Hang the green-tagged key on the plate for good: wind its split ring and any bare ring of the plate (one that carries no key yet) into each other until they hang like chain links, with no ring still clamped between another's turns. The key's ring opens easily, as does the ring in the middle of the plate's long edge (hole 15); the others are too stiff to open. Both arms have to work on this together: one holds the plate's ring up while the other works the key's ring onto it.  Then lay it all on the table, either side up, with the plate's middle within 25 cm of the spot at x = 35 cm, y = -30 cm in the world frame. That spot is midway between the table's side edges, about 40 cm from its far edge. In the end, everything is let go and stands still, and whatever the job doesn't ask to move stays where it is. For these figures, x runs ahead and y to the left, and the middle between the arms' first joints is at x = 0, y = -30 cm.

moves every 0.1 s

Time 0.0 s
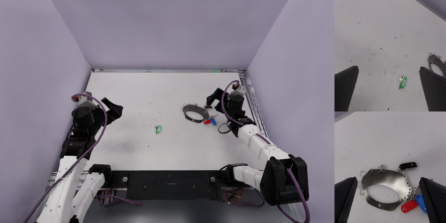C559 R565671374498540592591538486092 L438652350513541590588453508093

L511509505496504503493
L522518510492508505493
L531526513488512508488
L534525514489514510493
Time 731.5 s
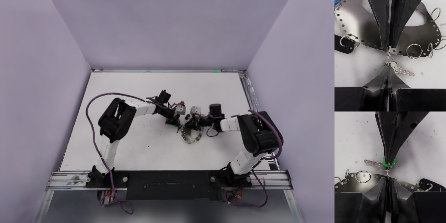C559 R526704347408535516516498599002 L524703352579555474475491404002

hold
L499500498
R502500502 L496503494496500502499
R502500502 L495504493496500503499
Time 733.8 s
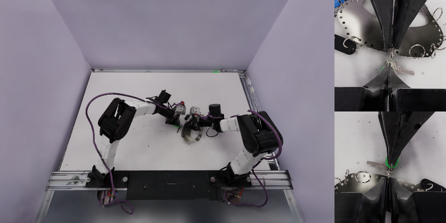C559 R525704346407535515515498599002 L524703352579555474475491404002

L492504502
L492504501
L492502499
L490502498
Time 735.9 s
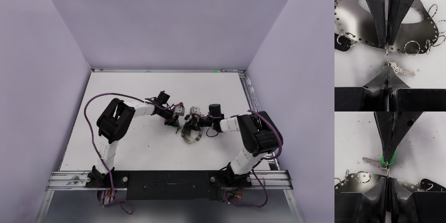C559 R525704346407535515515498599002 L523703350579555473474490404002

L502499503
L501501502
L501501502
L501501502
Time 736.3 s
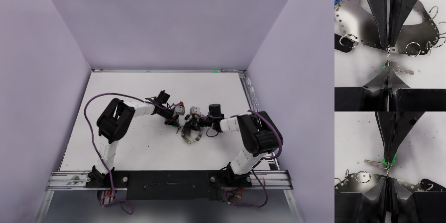C559 R525704346407535515515498599002 L523703351579555474475491404002

L500502502
L500502501
L499503500
L499503500
L499503500
L499502499
L500502499
L496503500
L493505500
L493505500
L494506497
L493507496
L493507496
L493507497
L494506496
L496506496
L497505496
L499505496
L500504495
L501504495
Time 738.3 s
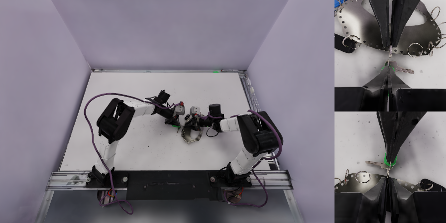C559 R525704346407535515515498599002 L523702351580555475475493404002

L500504496
L499504497
L499504497
L499504497
L499504497
L499504497
L499504497
L499504497
L499504497
L499504497
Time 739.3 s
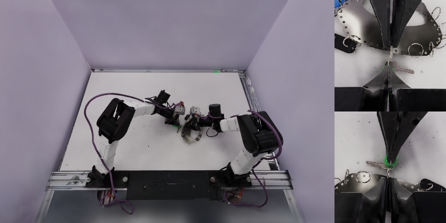C559 R525704346407535515515498599002 L523703351580555475475492404002

L499504497
L499503497
L499502498
hold
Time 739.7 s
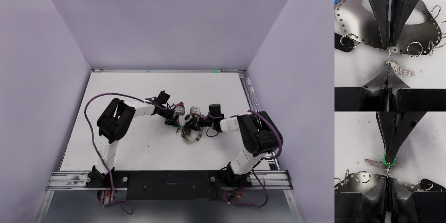C559 R525704346407535515515498599002 L523703351579555474475491404002

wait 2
L498501500
L496502500
L495501500
L494501500
L494500500
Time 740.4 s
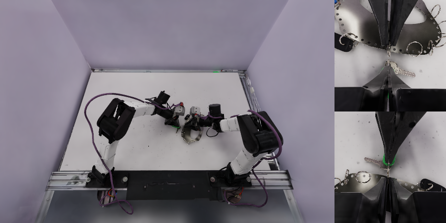C559 R525704346407535515515498599002 L523704351579555474475491404002

L495500499
L497500498
L499499498
L500498498
L501498499
L502497499
L503497499
L503497499
L503497500
L502497500
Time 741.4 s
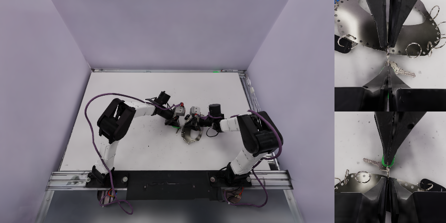C559 R525704346407535515515498599002 L523704350579555474475491404002

L501497501
L501497501
L501497501
L501497501
L501497501
L501497501
L501497501
L501497502
L501497502
L501497502
L501497501
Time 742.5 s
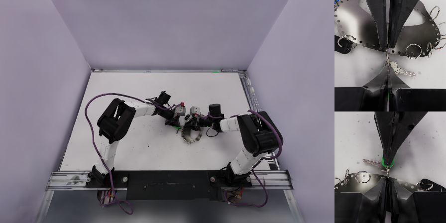C559 R525704346407535515515498599002 L524704350579556474475491404002

L501497501
L500498501
L500498501
L500498501
L500498501
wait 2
L497500501
L494501501
L492498502
L490495501
L491495500
L492495501
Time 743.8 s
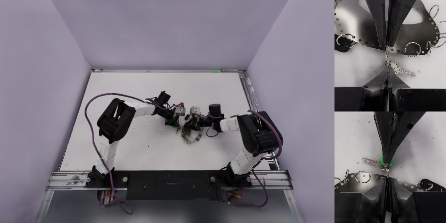C559 R525704346407535515515498599002 L523704350579556474475490404002

L495494501
L498493500
L499493500
L501492500
L502492500
L504491500
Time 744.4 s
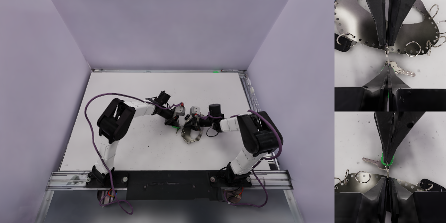C559 R525704346407535515515498599002 L523703350579556474475490404002

L503492501
L502492501
L500494501
L500494500
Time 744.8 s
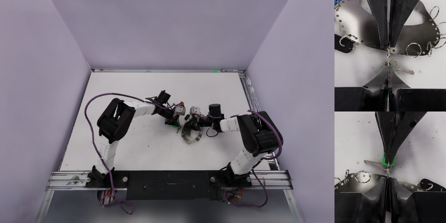C559 R525704346407535515515498599002 L523703351579556474475491404002

L500494500
L500494500
L500494500
L500494500
L500495500
L500496500
L500498500
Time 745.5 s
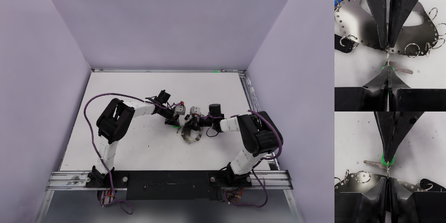C559 R525704346407535515515498599002 L523702351579556474475491404002

hold
hold
hold
hold
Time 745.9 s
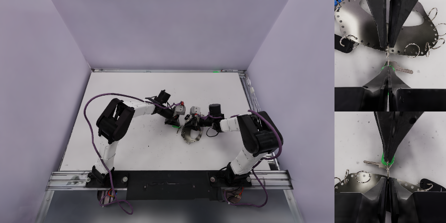C559 R525704347407535515515498599002 L523702351579556474475491404002

hold
hold
hold
L500503499
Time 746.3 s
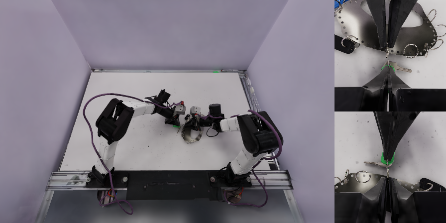C559 R526704347408535516516498599002 L523701351579556475475492404002

L500503499
L500503499
L500503499
L500503499
L500503499
L500503499
L500502500
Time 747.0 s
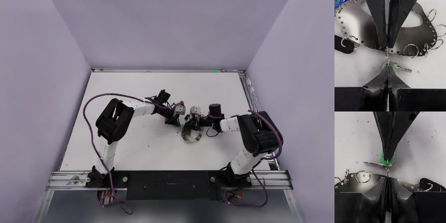C559 R526704347408535516516498599002 L523701351579555475475492404002

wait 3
L497503500
L495504500
L494504501
L494505501
L493505502
L493506502
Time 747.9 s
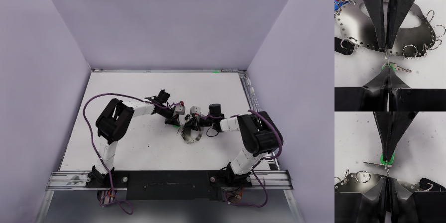C559 R526704347408535516516498599002 L523700350580554474474492404002

L495506502
L497505501
L499505500
L500504500
L502504500
L503503500
L502503501
L501503502499499503499
L501503502499499503498
L501503502499499503499
L501503502
L501503502499499503498
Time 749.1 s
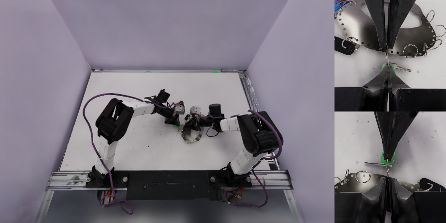C559 R526704347408535516516498599002 L523700351580554474474492404002

L501504502
L501504502
L500504502
L500503502
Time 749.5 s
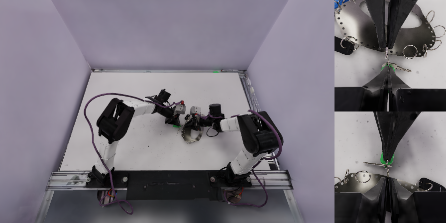C559 R526704347408535516516498599002 L523701351579555473474490404002

L500502502
L500501502
L500501502
hold
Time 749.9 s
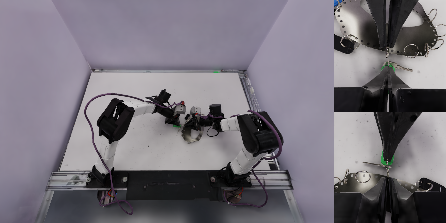C559 R526704347408535516516498599002 L523701351579556474475490404002

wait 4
L501499500
R499500499
L502499501
L503498501
L503498501
L502498501
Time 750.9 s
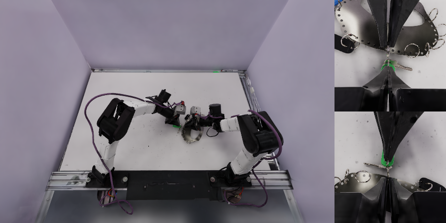C559 R526704347408535516516497599002 L523702351578556474475490404002

L502497501
L502497501
L502497501
L502497501
L502497501
L502497500
L502497500
L502498500
L502498500
L502498500
L502498500
L502498500
L502498500
L499499500
L497499500
L497499497
L496499495
L498499495
L500498494
L502498494
L503497494
L503497494
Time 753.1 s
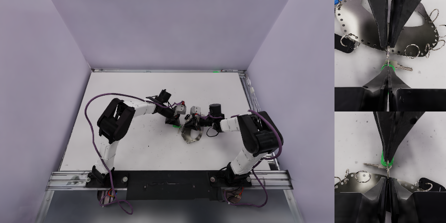C559 R526704347408535516516498599002 L524702351578557474476489403002

L503496495
L503496495
L503496495501501498498
L503496495502501498498
L503496495502501497499
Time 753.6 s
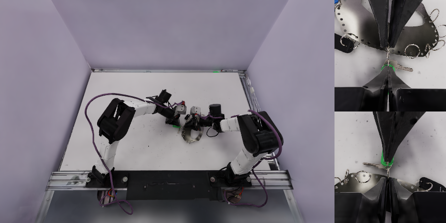C559 R526704347408535516516498599002 L524702351578557475477489403002

L502496495502501497498
L502494495501501498498
L501492496
L501492496
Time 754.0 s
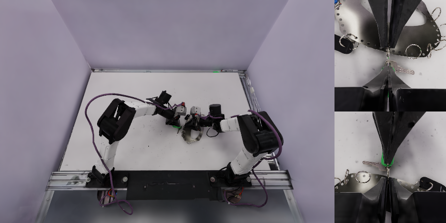C559 R526704347408535516516498599002 L524703351578557476476491403002

L501492496
L501493497
L501494497
L502495497
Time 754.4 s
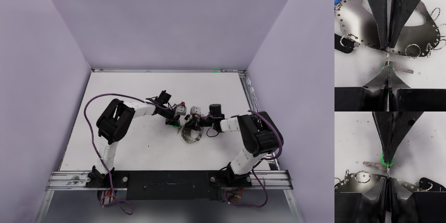C559 R526704347408535516516498599002 L524702351578557476477491403002

L502496497
L502496497
L502497498
L502497498
L502497498
L502497498
L502497498
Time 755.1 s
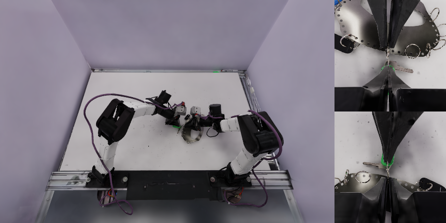C559 R526704346407534516516498599002 L524702350578557476477491403002

L502497498
L502497498
L502497499
L502497499
L502497499
L502497499
L502498499
L502498499
L501498498
L499498497
R500500502 L499498496
R500500502 L499499495
R500500502 L501498494
R501500502 L502498494
R501500502 L502498494
R500500502 L502498495
R500500502 L502498495
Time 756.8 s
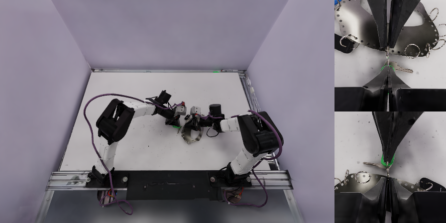C559 R526704346407534515516499599002 L524702350578557476477490403002

R501500502 L502498495
R501500502 L502498495
R500500502 L502498495
R501500502 L502498495
R501500502 L502498495
R501500502 L502498495
R501500502 L502498495
R500500502 L502498495
R500500502 L502498495
R501500502 L502498495
R501500503 L500499496
R501500502 L498499498
R500500502 L497500498
R500500502 L495501499
R501500503 L495500499
R501500503 L495501499
R501500503 L495501499
R501500503 L495500499
R501500503 L496500499
R501500503 L495501499
R501500503 L496501499
R501500503 L496501499
R501501504 L497501500
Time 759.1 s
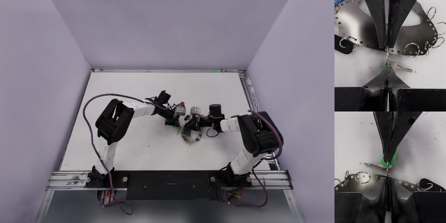C559 R525703345407533514514499599002 L523701349579556475476491404002

R502502505 L497502501
R502502506 L498502502
R503502506 L498503502
R503502506 L498502502
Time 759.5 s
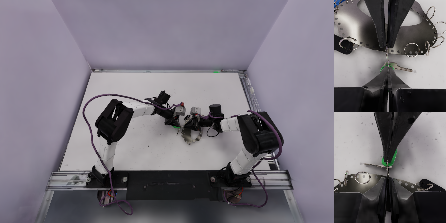C559 R525703345407533513514499599002 L523701349579556474475491404002

R502502505 L499502502
R502501504 L499503501
R502502504 L499503501
R502502503 L499503500
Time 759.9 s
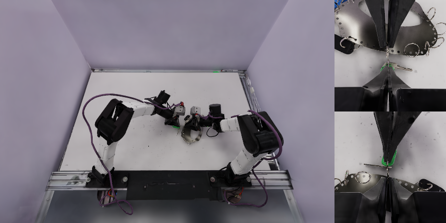C559 R525703346407533514514499599002 L523701350579556475475491404002

R502502503 L499503500
R502502502 L499503500
R501502502 L499503500
R499498498 L494510504500497505498
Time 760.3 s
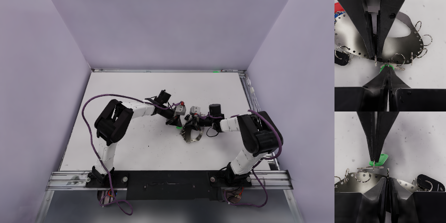C559 R526705348409537518518497598002 L525697347582549470470493405002

R497495496499496503499 L489518508500495509498
R497495496499496503499 L489520509500494509498
R497495496499496503499 L490520508500495509498
R498497494498497503499 L491519507501495509498
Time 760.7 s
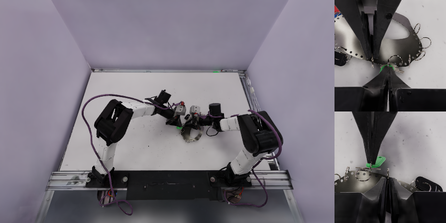C559 R526704349408536518517496598002 L525697347581550471470492405002

R499499492497497502499 L492518507501495508498
R499500494498498501499 L493516506501496507498
R500500496 L495513505500497505498
L496509503500498503498
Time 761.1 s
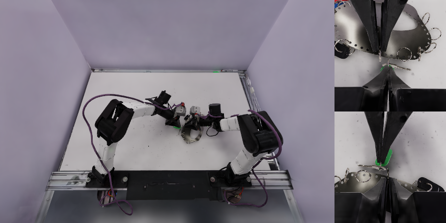C559 R526704347408535515515498599002 L524701348579555473474491404002

L498504502
hold
hold
hold
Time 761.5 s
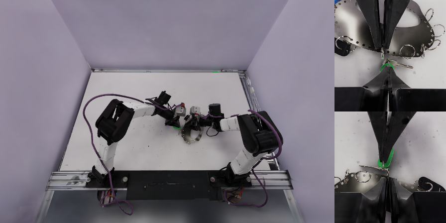C559 R526704346408535514515499599002 L523702349578556474475491404002

hold
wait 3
L503499499
L504499500
L505499500
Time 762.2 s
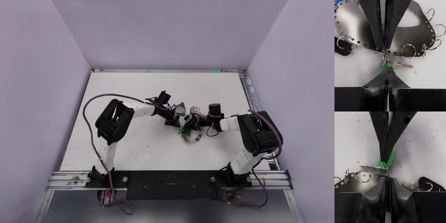C559 R526704346408535514515499599002 L523702349579556475475492404002

L506499500
L506499500
L506499499
L506499499
L506499499
L506499499
L506499499
L505499500
L503498501
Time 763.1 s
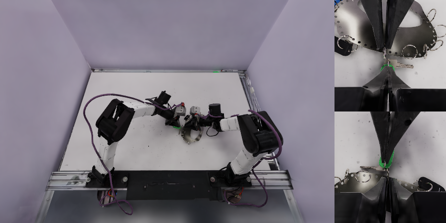C559 R526704346408535514515498599002 L524702349579556475476491403002

L503497501
L503497501
L502498500
hold
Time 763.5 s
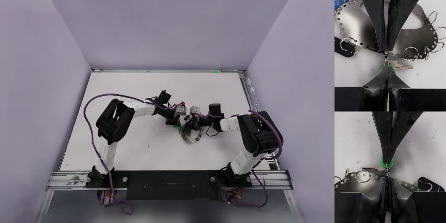C559 R526704347408535515515498599002 L524701350579556475476492403002

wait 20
L500500501
hold
L500500502
L500500502
L500500502
hold
hold
hold
hold
hold
L501499501
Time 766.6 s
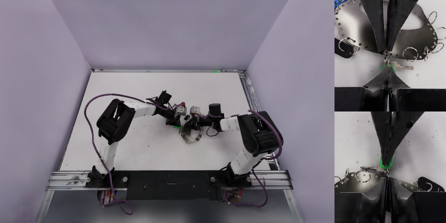C559 R526704347408535515515498599002 L524702350579556475475491403002

L501498501
L501498501
hold
hold
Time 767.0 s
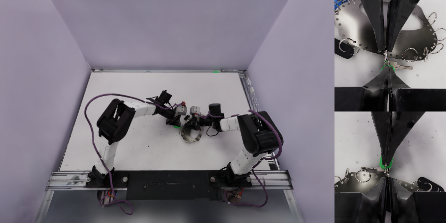C559 R526704347408535515515498599002 L525701350579556474475491404002

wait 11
L500500501
L500500502
L500500503
L500501503
L500500503
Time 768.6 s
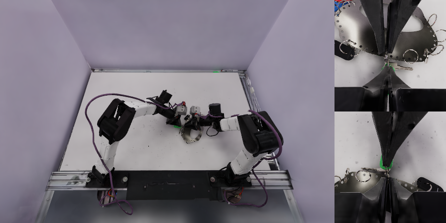C559 R526703347408535515515497599002 L525701350579555474474491404002

L499501502
L498501502
L498501502
R500501498 L498501502
L498500502
L498500502
L498500502
L498501502
L498501502
L499501502
L499501502
L499500502
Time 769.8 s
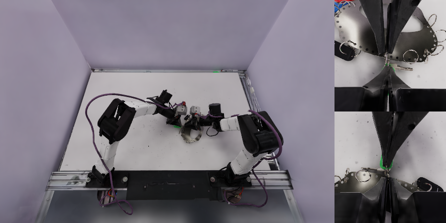C559 R526703347408535515515497599002 L525701350579555473474491404002

L499501502
L499501502
L499501502
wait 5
L499501502
L499501503
L499501504
L500500505
